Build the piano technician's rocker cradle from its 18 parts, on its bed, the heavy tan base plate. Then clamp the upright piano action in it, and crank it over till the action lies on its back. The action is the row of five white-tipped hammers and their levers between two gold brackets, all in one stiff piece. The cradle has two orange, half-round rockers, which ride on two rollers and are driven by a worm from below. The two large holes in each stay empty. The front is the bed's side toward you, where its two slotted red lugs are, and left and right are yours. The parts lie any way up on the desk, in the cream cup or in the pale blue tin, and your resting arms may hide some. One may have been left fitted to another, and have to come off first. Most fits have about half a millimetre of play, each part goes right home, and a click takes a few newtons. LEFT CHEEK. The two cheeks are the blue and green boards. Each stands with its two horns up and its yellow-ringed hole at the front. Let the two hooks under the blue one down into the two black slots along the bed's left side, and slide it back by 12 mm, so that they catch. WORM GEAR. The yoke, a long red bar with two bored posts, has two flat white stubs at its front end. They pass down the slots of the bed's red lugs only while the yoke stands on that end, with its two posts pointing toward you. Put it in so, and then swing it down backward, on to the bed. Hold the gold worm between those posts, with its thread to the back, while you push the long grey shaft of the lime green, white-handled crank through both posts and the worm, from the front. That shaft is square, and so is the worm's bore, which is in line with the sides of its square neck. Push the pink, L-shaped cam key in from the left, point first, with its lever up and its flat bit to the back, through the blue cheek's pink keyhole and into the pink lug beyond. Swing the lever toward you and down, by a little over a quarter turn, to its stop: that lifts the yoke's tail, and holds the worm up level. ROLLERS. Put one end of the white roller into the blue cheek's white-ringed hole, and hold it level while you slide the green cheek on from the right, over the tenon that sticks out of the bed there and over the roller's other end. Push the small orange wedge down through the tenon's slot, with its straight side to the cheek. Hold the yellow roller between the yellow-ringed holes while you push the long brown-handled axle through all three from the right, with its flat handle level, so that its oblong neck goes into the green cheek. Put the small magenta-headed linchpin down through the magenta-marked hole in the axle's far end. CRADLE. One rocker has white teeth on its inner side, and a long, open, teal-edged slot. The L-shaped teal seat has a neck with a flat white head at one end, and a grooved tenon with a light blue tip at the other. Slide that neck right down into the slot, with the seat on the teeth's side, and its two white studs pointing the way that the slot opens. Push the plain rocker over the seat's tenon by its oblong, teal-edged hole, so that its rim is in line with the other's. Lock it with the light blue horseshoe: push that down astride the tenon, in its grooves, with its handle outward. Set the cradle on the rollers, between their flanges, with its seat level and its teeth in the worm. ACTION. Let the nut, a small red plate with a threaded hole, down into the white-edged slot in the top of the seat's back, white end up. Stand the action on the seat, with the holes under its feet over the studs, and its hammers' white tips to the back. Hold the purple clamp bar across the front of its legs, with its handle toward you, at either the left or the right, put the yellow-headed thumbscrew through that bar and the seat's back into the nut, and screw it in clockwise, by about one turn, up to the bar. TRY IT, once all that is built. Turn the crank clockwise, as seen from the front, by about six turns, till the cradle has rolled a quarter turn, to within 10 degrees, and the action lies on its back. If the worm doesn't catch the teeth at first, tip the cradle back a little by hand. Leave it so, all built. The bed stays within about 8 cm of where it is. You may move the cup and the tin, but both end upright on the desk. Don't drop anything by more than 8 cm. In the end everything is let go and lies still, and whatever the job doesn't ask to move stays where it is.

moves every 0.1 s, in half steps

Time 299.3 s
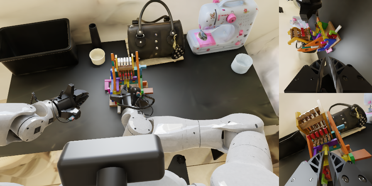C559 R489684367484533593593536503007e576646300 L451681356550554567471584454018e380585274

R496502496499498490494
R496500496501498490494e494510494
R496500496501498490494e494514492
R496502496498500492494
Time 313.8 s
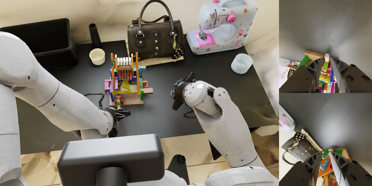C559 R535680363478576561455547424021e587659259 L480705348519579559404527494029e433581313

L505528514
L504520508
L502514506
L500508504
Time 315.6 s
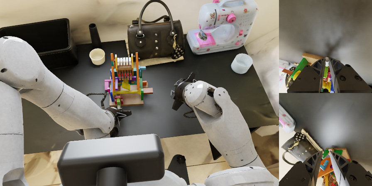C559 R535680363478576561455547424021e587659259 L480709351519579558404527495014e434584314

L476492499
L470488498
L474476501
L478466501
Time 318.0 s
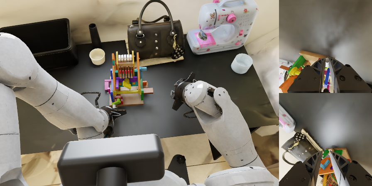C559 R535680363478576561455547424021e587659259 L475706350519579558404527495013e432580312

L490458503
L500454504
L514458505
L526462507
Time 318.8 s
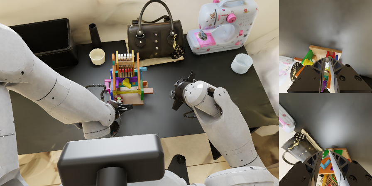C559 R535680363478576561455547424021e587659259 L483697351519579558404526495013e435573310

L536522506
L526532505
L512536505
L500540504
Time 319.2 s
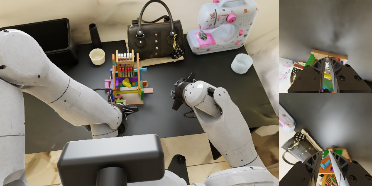C559 R535680363478576561455547424021e587659259 L487703351519579558404527495013e439579313

L486536503
L476532503
L466520502
L460510502e490500499
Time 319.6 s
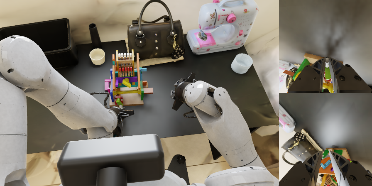C559 R535680363478576561455547424021e587659259 L482709351519579558404527495013e437583314

L460494504e486486495
L458484504
L468472504
L474462505
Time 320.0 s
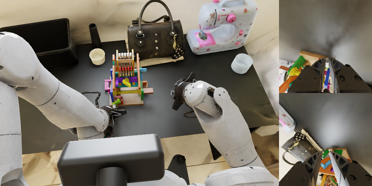C559 R535680363478576561455547424021e587659259 L475706350519579558404527495013e434579312

L488456505
L500454508
L514458509
L526460507
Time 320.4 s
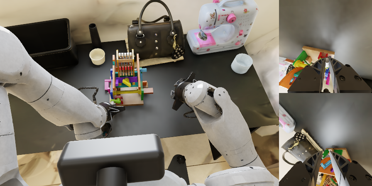C559 R535680363478576561455547424021e587659259 L475699351518580558404526494013e433573310

L538470508
L546480509
L548494509
L551504511
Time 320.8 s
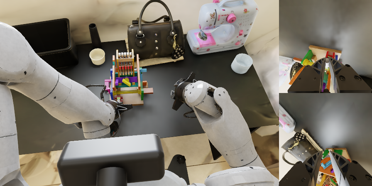C559 R535680363478576561455547424021e587659259 L483697351519580558404526495013e436572310

L538520508
L528530508
L512536507
L500538506
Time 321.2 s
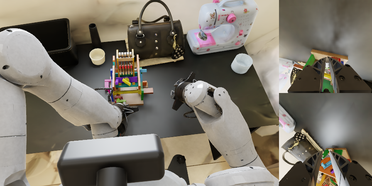C559 R535680363478576561455547424021e587659259 L487703351519579558404527495013e440578313

L486536505
L476532505e504522506
L466520504e496510502
L460510504
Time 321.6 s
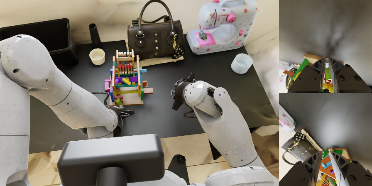C559 R535680363478576561455547424021e587659259 L482709351519580558404527495013e440582314

L460494506
L458484506
L466470506
L474462507
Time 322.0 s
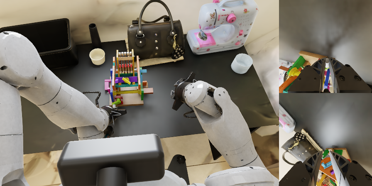C559 R535680363478576561455547424021e587659259 L475706351519580557404527495013e436579313

L488458507
L496460508
L504468508
L508476508
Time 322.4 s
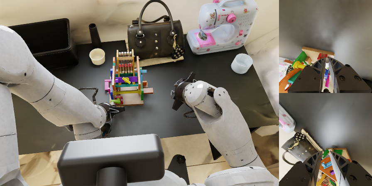C559 R535680363478576561455547424021e587659259 L474701351519580557404526495013e434573311

L506484508
L504490508
L502492508
L502492508
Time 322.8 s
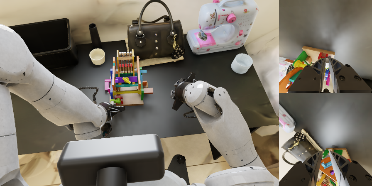C559 R535680363478576561455547424021e587659259 L474700351519580557404526495013e434573310

L502492508
L502492508
L502494508
L502494506
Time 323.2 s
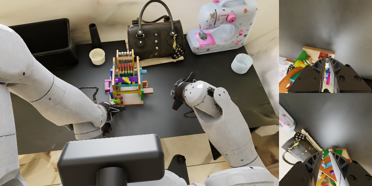C559 R535680363478576561455547424021e587659259 L475700351519580557404526495013e434572310

L502496506
L500496506
L500496506
L500496506
L500496506
L500496506
L500496506
L500496506
L500496506
L504490508
L509482511
L517478511
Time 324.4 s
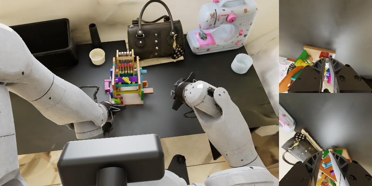C559 R535680363478576561455547424021e587659259 L476698351518580557404526495013e435571310

L525476511
L535482512
L543488512
L541502512
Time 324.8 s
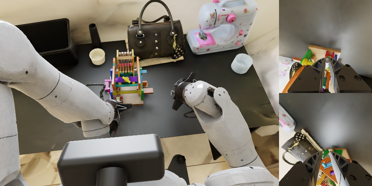C559 R535680363478576561455547424021e587659259 L482696351518580557404526495013e438571310

L539514510
L528526510
L520534509
L506538508
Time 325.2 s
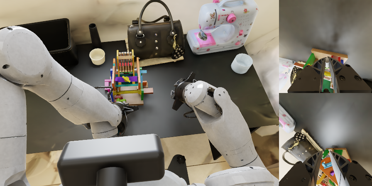C559 R535680363478576561455547424021e587659259 L487702352519580557404526495013e442576312

L494538508
L478534507
L468528506
L458518506
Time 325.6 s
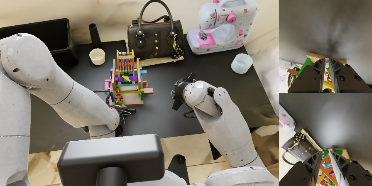C559 R535680363478576561455547424021e587659259 L484708352520579557404527496013e441581314

L452508505
L448494505e484486495
L456480507e486474491
L469468508
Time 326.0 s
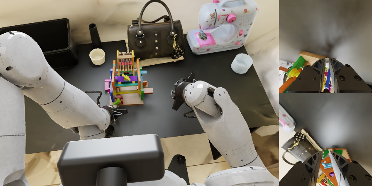C559 R535680363478576561455547424021e587659259 L476707351519580557404526495013e438579313

L477460509
L491456510
L501454510
L515458511
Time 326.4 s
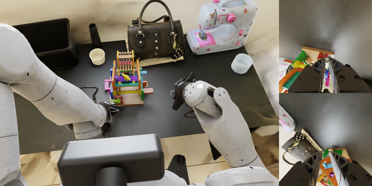C559 R535680363478576561455547424021e587659259 L475700351519580557404526495013e436572310

L525462511
L533474512
L539482512
L543498512
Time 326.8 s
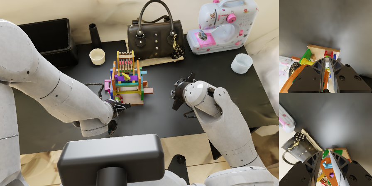C559 R535680363478576561455547424021e587659259 L481696352518580557404526494013e439570309

L543508512
L533522510
L524530509
L512536509
